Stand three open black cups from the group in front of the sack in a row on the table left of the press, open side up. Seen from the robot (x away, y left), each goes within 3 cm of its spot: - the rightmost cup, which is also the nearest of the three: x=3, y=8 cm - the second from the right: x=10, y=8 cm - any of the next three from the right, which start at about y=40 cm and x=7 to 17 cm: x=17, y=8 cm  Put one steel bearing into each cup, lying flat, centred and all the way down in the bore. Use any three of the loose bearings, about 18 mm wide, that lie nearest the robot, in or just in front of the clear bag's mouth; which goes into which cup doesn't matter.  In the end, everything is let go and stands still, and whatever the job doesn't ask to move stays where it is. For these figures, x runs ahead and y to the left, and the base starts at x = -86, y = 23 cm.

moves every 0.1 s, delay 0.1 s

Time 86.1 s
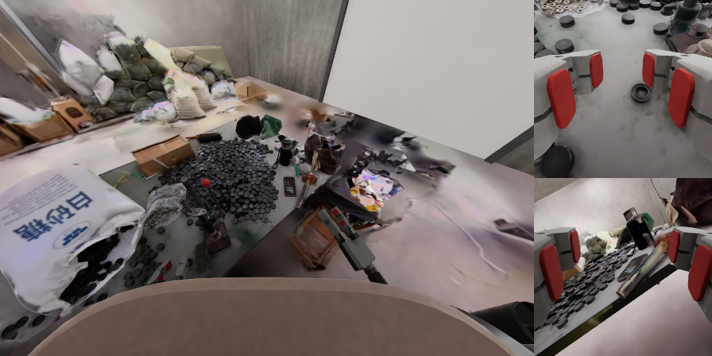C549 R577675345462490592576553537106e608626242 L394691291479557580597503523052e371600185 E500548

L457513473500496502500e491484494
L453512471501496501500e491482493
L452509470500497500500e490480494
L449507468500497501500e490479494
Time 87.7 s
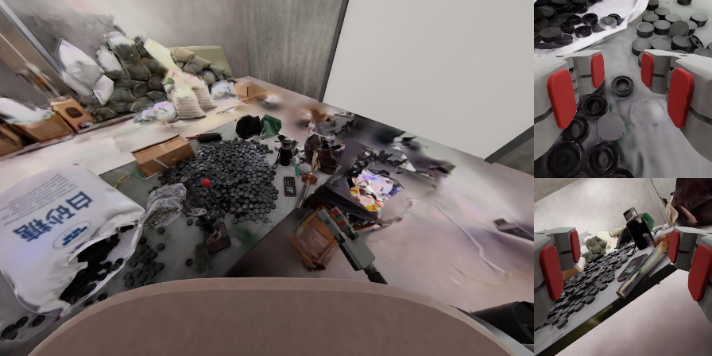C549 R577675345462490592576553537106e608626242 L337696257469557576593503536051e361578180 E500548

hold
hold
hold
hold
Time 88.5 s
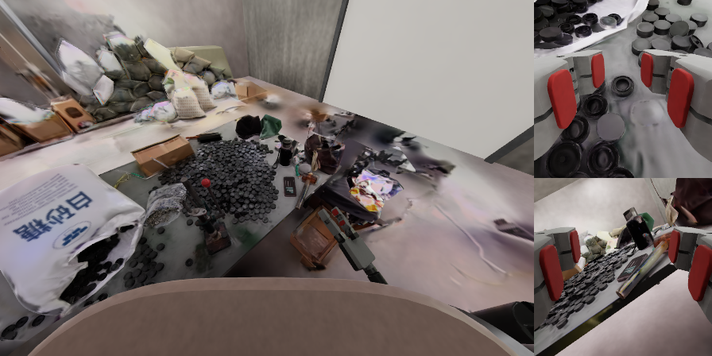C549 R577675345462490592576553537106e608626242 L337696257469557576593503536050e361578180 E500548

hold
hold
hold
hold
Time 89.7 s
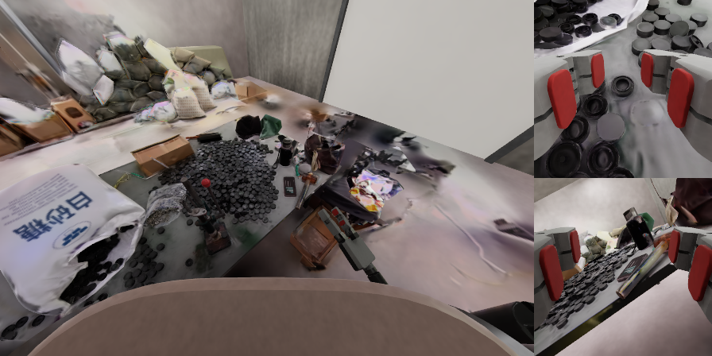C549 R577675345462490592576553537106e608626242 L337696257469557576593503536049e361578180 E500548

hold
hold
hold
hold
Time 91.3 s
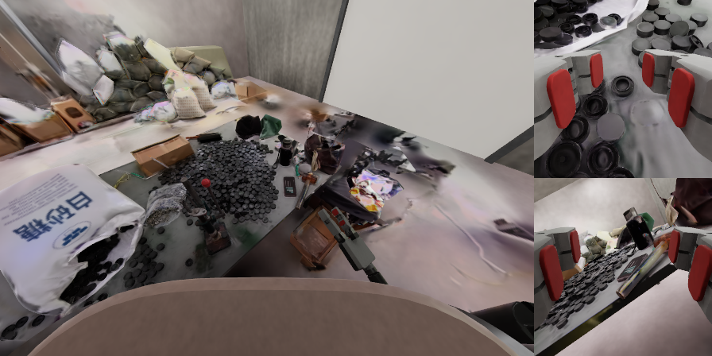C549 R577675345462490592576553537106e608626242 L337696257469557576593503536050e361578180 E500548

hold
hold
hold
hold
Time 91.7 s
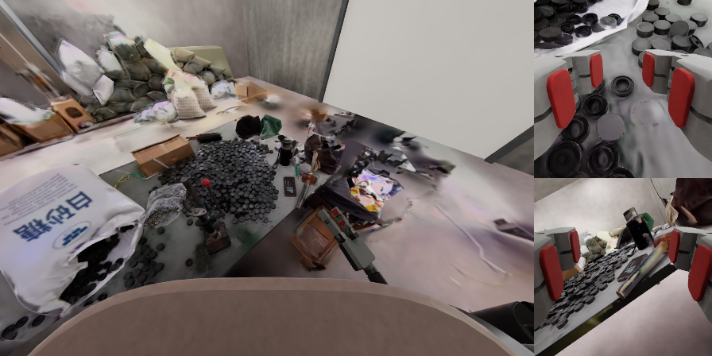C549 R577675345462490592576553537106e608626242 L337696257469557576593503536051e361578180 E500548

hold
hold
hold
hold
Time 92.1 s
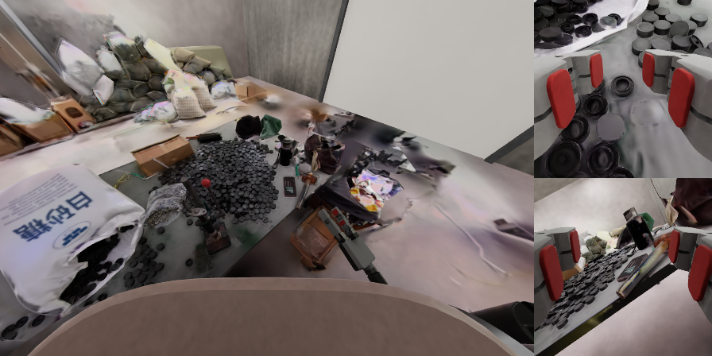C549 R577675345462490592576553537106e608626242 L337696257469557576593503536051e361578180 E500548

hold
hold
hold
hold
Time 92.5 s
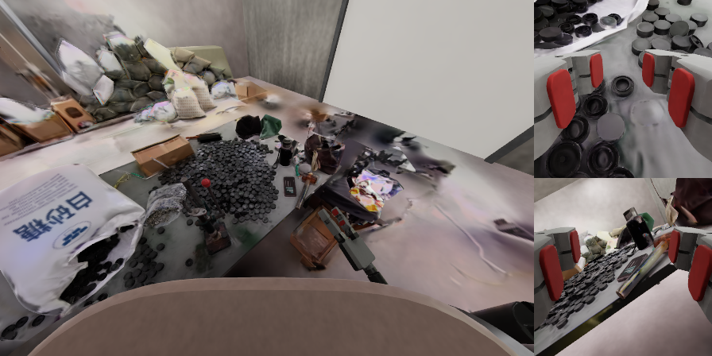C549 R577675345462490592576553537106e608626242 L337696257469557576593503536051e361578180 E500548

hold
hold
hold
hold
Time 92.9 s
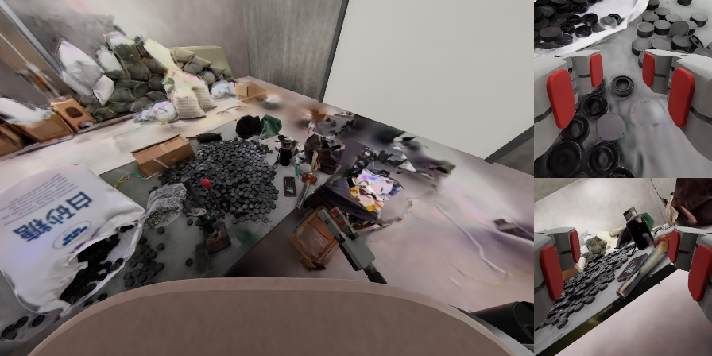C549 R577675345462490592576553537106e608626242 L337696257469557576593503536052e361578180 E500548

hold
hold
hold
hold
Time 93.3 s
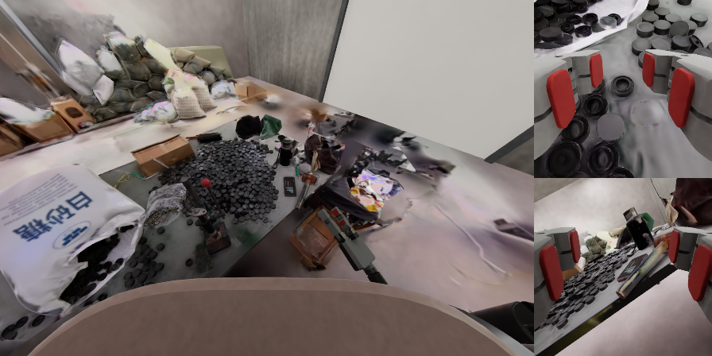C549 R577675345462490592576553537106e608626242 L337696257469557576593503536052e361578180 E500548

hold
hold
hold
L500502501500500500462
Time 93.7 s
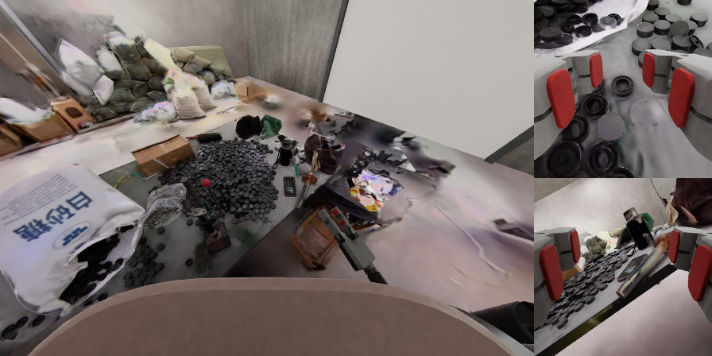C549 R577675345462490592576553537106e608626242 L337696257469557576593503536052e360578180 E500548

L499503502500500499462
L499502502
L500503502
L499503502
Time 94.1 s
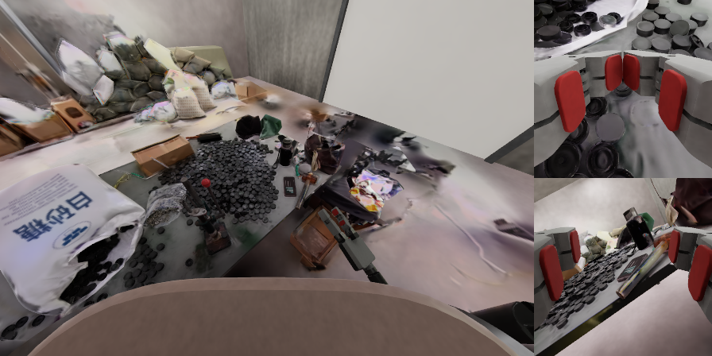C549 R577675345462490592576553537106e608626242 L337696258469557576593503535012e360578180 E500548

L499502502
L499502502
L500503502
L500503502
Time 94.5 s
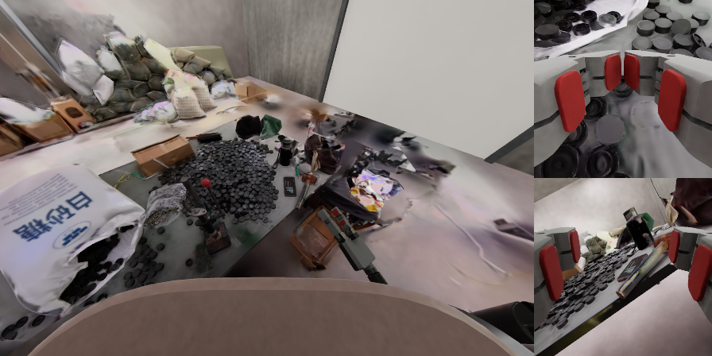C549 R577675345462490592576553537106e608626242 L336697259469557576593503535013e360579180 E500548

L499503503
L499505502
L499506502
L500507502
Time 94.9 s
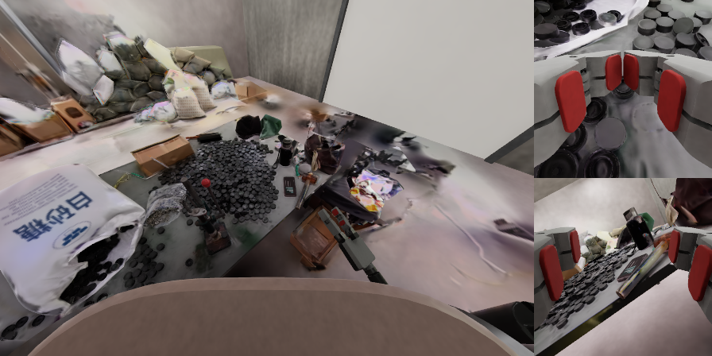C549 R577675345462490592576553537106e608626242 L336699260469557576594503535014e360580181 E500548

L500508501
L500507501
L500505501
L502503501
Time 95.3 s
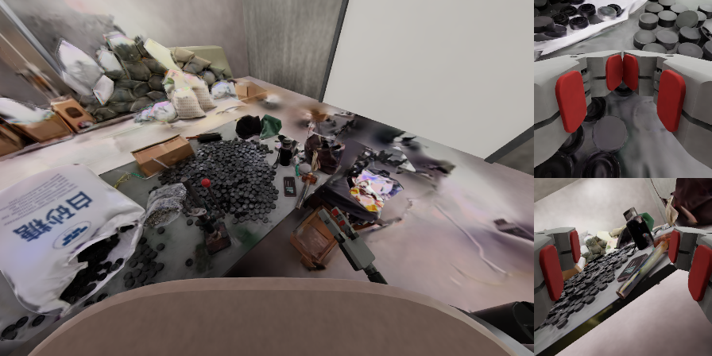C549 R577675345462490592576553537106e608626242 L335702260469557576594503535013e360583182 E500548

L503502501
L506502503
L510501504
L510501503
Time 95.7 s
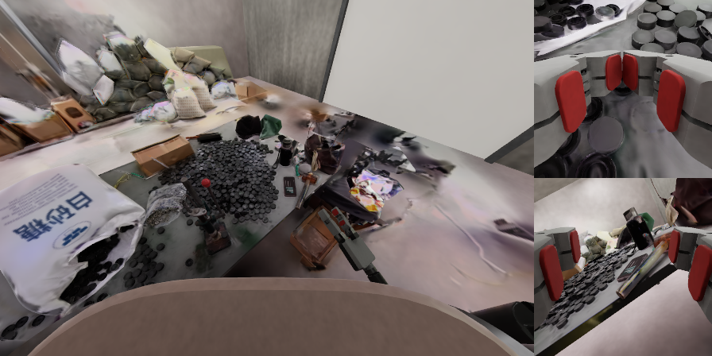C549 R577675345462490592576553537106e608626242 L337702261469556577593503535013e361584182 E500548

L506501501
L505500502
L507501502
L505501501
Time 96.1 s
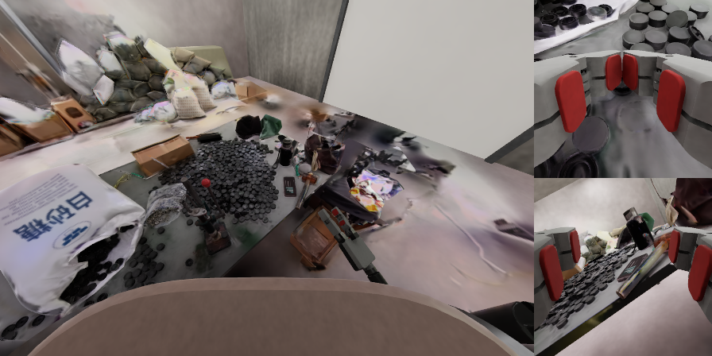C549 R577675345462490592576553537106e608626242 L340702262469556577593503535013e362584181 E500548

L502496500
L501493500
L501490499500500500539
L501488499500500501539
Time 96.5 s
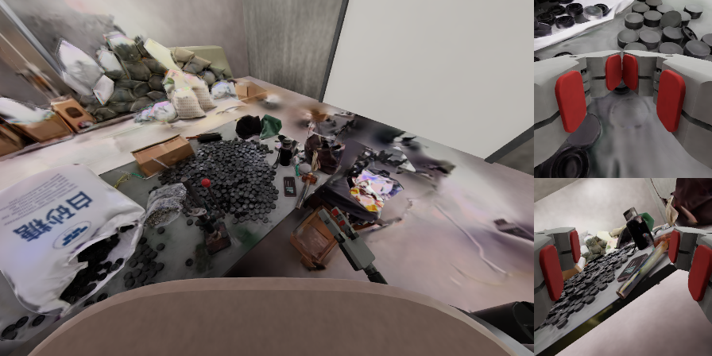C549 R577675345462490592576553537106e608626242 L342701261469557576593502536027e363583180 E500548

L501492498500500501512
L501498497
L501500498
L501499498
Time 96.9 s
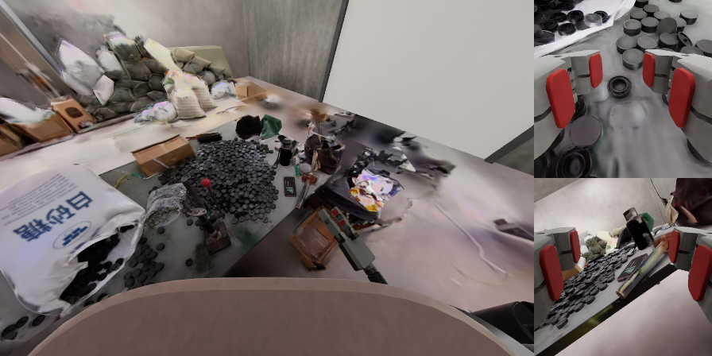C549 R577675345462490592576553537106e608626242 L342698261469557576594503535052e363580179 E500548

hold
L500499498
L501499498
L501500498
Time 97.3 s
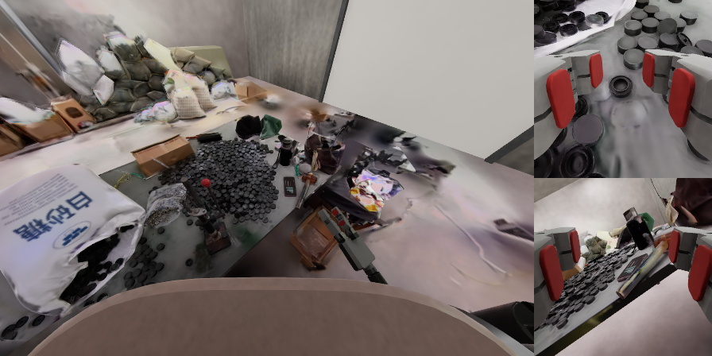C549 R577675345462490592576553537106e608626242 L342697260469557576594504535053e363580179 E500548

L501500498
hold
hold
hold
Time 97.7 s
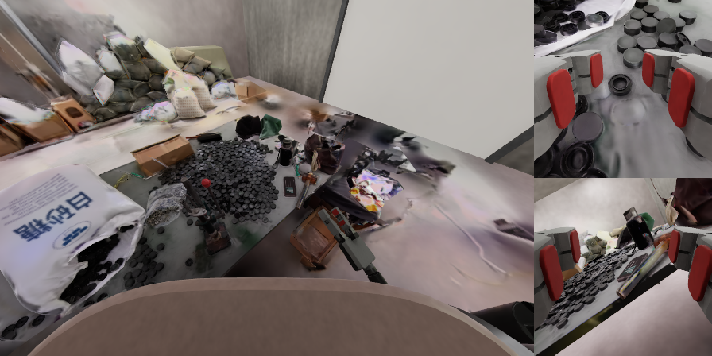C549 R577675345462490592576553537106e608626242 L343697260469557576594503535052e363580179 E500548

hold
hold
hold
hold
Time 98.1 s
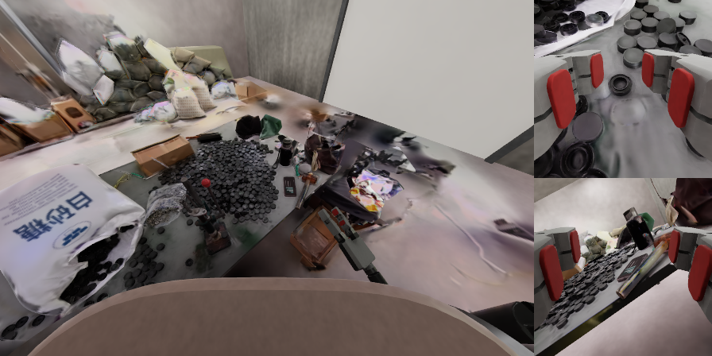C549 R577675345462490592576553537106e608626242 L343697260469557576594503535052e363580179 E500548

hold
hold
hold
hold
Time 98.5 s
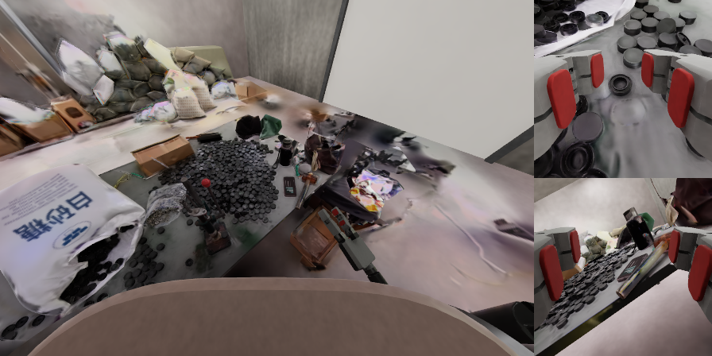C549 R577675345462490592576553537106e608626242 L343697260469557576594503535051e363580179 E500548

hold
hold
hold
hold
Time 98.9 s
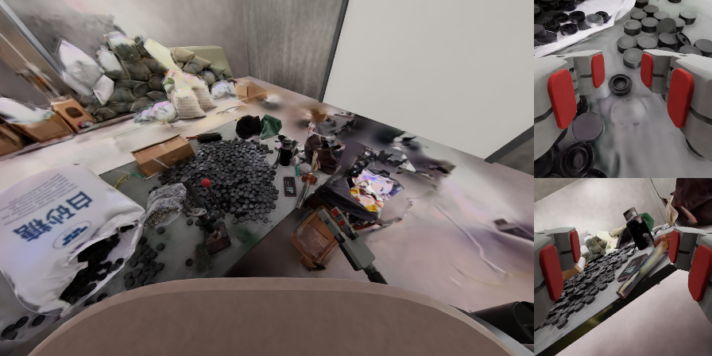C549 R577675345462490592576553537106e608626242 L343697260469557576594503535050e363580179 E500548

hold
hold
hold
L499505501e499503502
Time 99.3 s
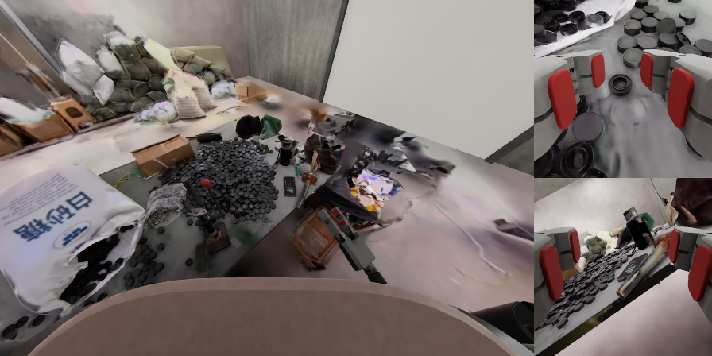C549 R577675345462490592576553537106e608626242 L343697260469557576594503535050e363580179 E500548

L497514503e498512506
L496515505e497513508
L498508504e498507504
L499502502
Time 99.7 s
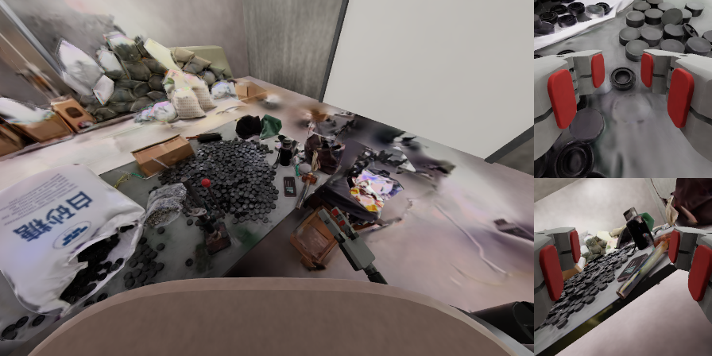C549 R577675345462490592576553537106e608626242 L342702260469557576593504535050e363584180 E500548

hold
hold
hold
hold
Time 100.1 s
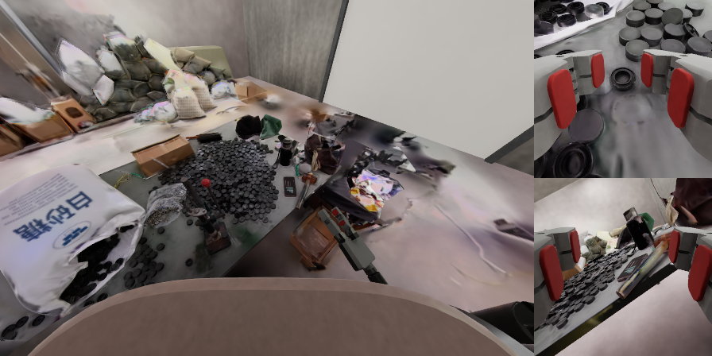C549 R577675345462490592576553537106e608626242 L342702260469557576593503535050e363584181 E500548

hold
hold
hold
hold
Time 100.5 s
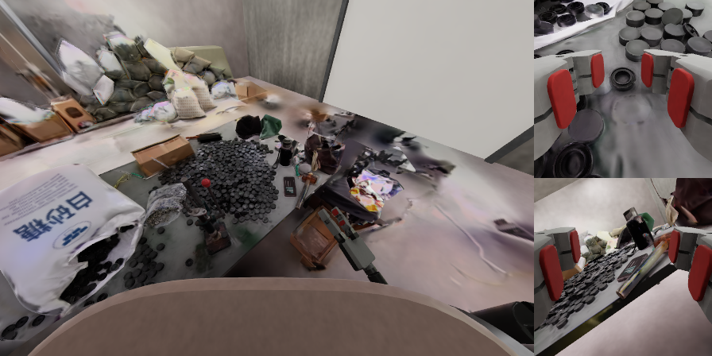C549 R577675345462490592576553537106e608626242 L342702260469557576593503535049e363584181 E500548

hold
hold
hold
L500502501
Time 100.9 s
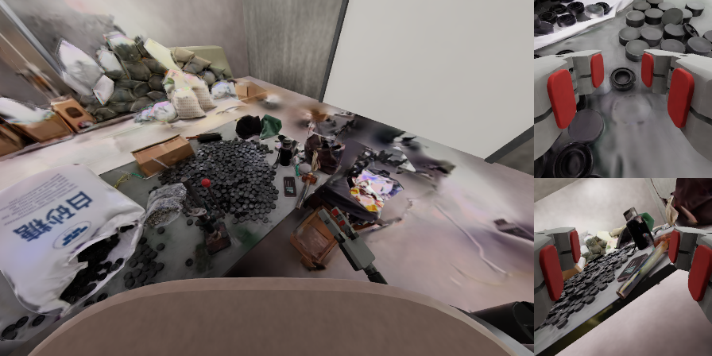C549 R577675345462490592576553537106e608626242 L342702260469557576593503535049e363584181 E500548

L500503502
L500504502
L499504503
L499502502500500500481
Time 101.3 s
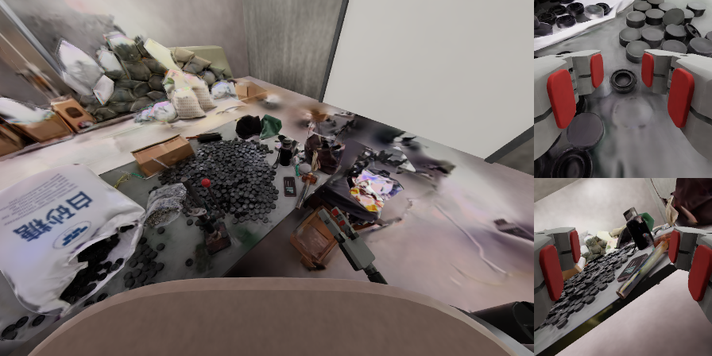C549 R577675345462490592576553537106e608626242 L341703262469556577593504535050e363585181 E500548

L500501500500500500483
L500501500500500500507
hold
L500501500500500500506
